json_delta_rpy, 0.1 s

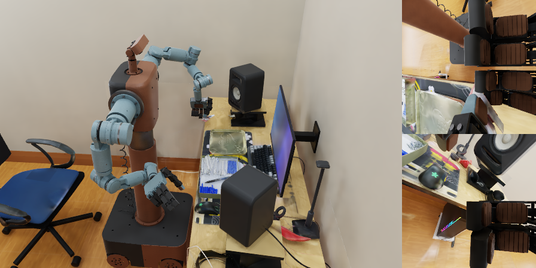R 270 -425 140, 76 1 -65, 0 100 0, 145, tips -79 -43 124, -126 -204 92, -101 -217 86, -14 -82 62, 5 -92 53. L 315 384 48, 15 -83 -54, -35 46 -81, 0, tips -65 86 94, -67 102 100, -38 88 77, -12 82 59, 8 92 54. Camera 495 -1561 1272, -9 82 -56, 99 10 0

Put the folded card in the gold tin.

{"left": {"position": {"x": 7.8, "y": -5.1, "z": 7.7}, "rotation": {"roll": 3.4, "pitch": -0.4, "yaw": -4.5}}}
